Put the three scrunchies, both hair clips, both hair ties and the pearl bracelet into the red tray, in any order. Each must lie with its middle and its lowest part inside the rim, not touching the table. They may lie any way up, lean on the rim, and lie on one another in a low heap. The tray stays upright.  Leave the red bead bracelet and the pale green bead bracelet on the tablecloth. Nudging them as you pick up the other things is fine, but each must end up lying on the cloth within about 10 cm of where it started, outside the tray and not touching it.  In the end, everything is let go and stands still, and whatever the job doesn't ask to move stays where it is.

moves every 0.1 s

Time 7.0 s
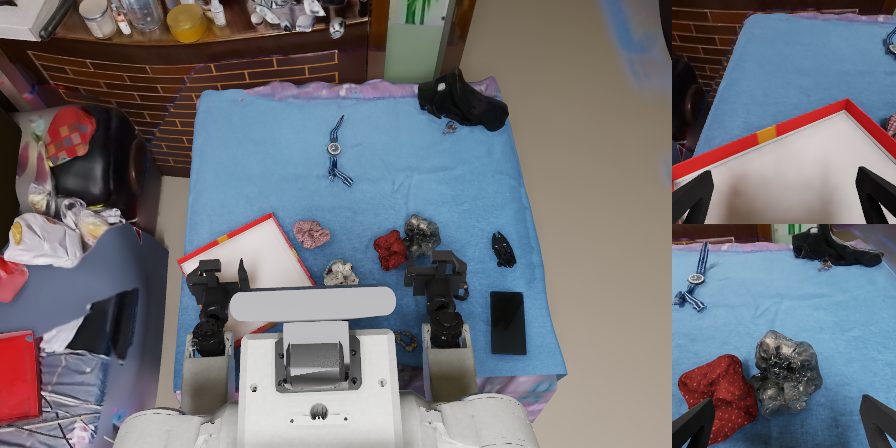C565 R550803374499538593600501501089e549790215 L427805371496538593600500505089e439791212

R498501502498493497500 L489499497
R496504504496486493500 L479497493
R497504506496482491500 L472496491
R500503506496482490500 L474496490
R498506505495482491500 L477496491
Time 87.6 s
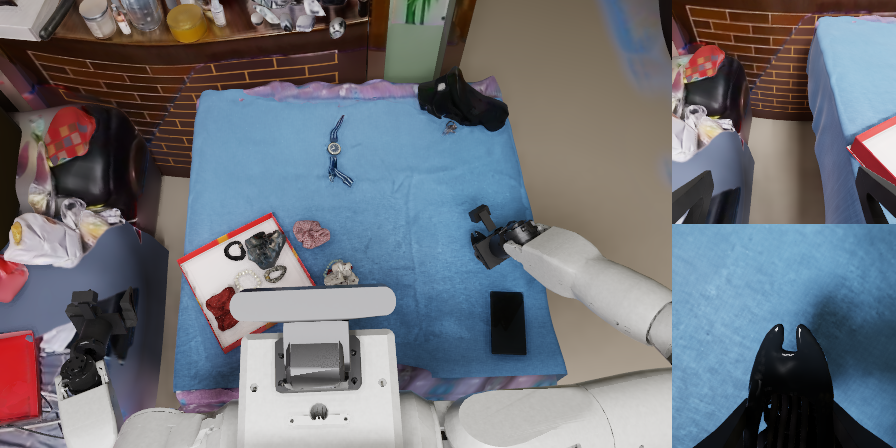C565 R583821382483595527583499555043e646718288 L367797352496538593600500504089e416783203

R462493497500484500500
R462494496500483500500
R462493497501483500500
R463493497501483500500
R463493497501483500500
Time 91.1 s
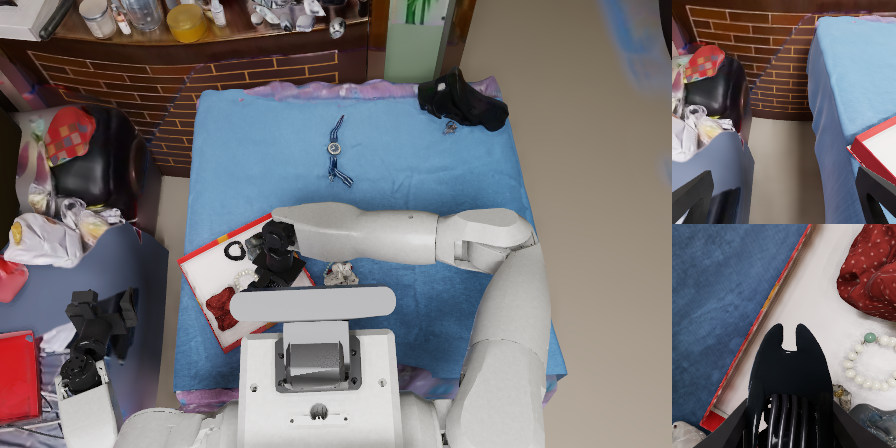C565 R458813355485595473411499545043e572745350 L367797352496538593600500504089e416783203

R468509491500480500500
R475516498501488500500e468517497
R481521501501496500500e477524490
R487521496
R499524494
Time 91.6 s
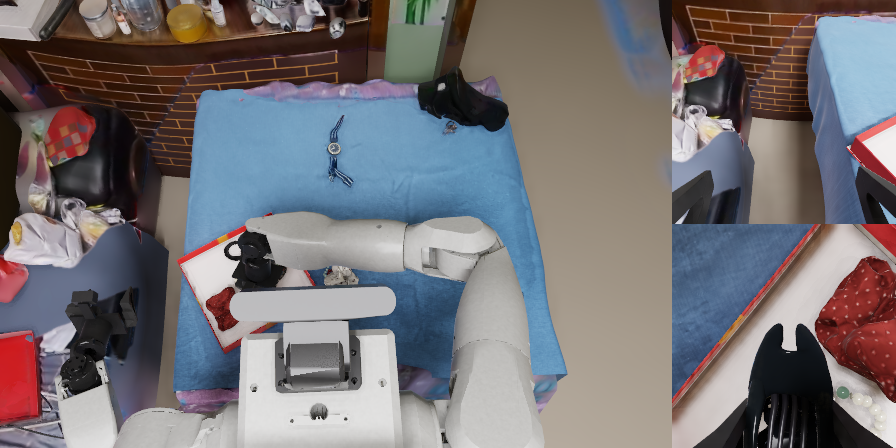C565 R448822352490595471405499531043e559752349 L367797352496538593600500504089e416783203

R499518499
R499514503e497517489
R499512502e497518488
R499512497
R501513495
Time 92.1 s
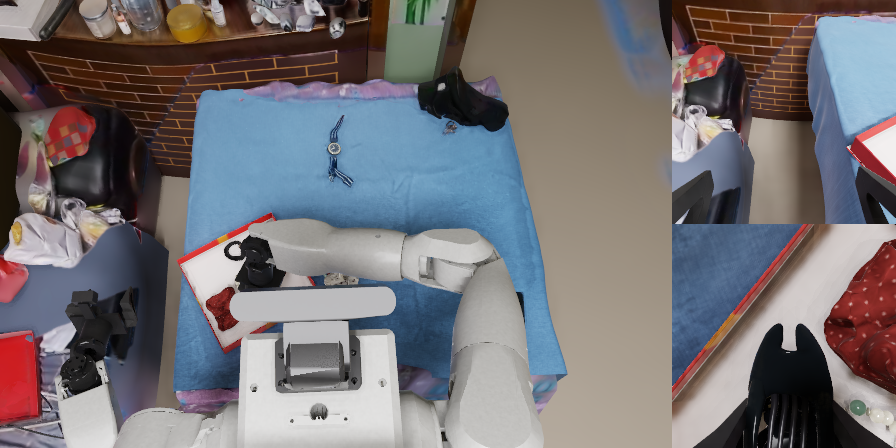C565 R449828353490595471405499531043e558758345 L367797352496538593600500504089e416783203

R500507499
R499505502e498509493
R499506503e498511492
R500509499
R501507497500500499518
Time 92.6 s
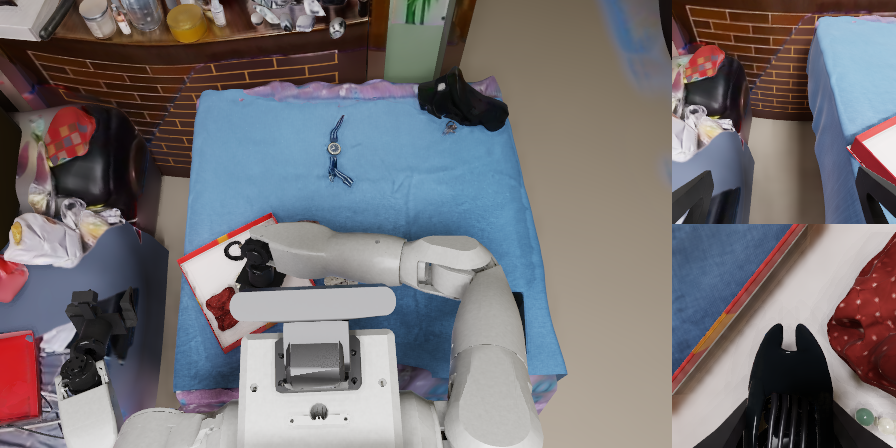C565 R448831353489595471405499531045e557761343 L367797352496538593600500504089e416783203

R500502500500500500518
R499500502501500500512
hold
hold
hold
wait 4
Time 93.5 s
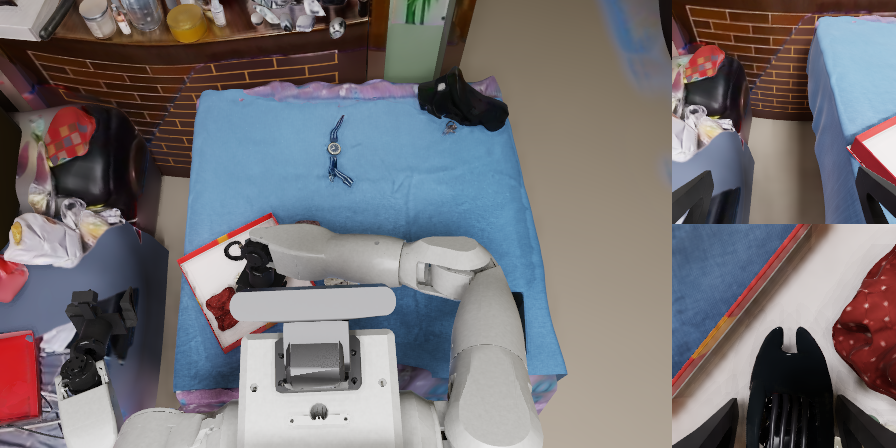C565 R448832353490595472405499531060e558760343 L367797352496538593600500504089e416783203

hold
R502477501
R504456501
R512454506
R523465516501502501500
R535485517500504499505e533480507
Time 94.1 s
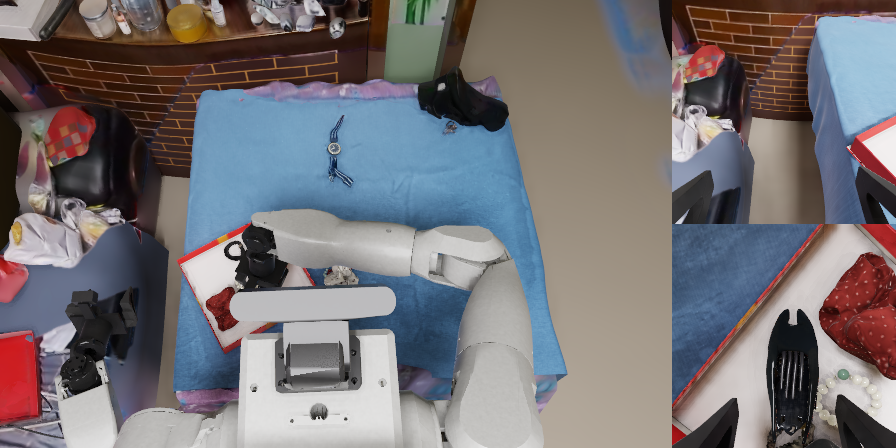C565 R450815355488595473405497531060e562756346 L367797352496538593600500504089e416783203

R541496515499504499505e536481503
R540498514500503499500
R538494516500503500500
R536493516500503501500
R536495515500503500500
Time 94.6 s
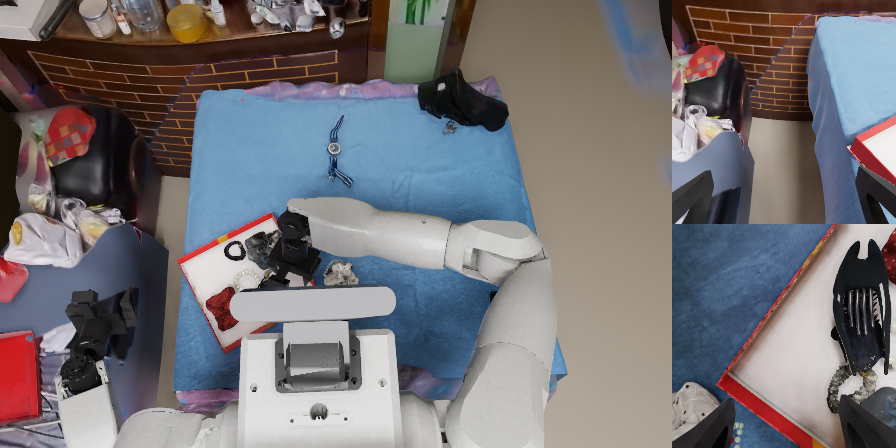C565 R469815361488595472407499536064e578750346 L367797352496538593600500504089e416783203

R538496515500503500506
R537495515500503500506e530484496
R536494514500503500500e529483496
R523494511
R519496508500502500500
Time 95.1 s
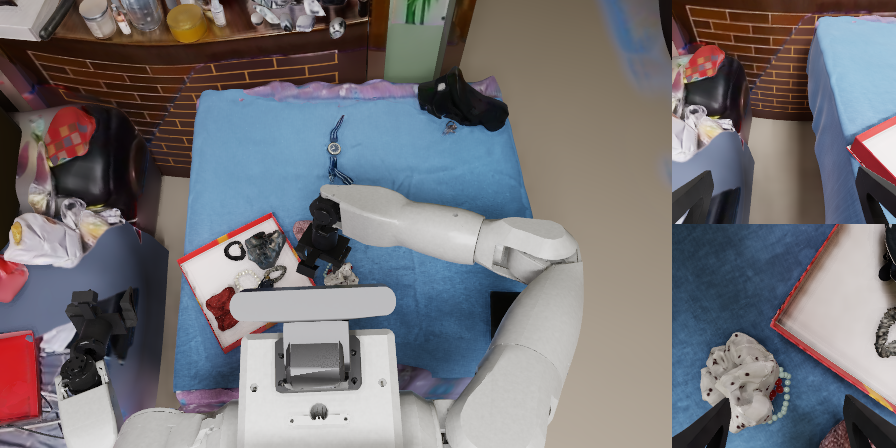C565 R486813369488596473409500541069e591744343 L367797352496538593600500504089e416783203

R518497507
R519497507500502501500
R519497508
R516497506
R510497504
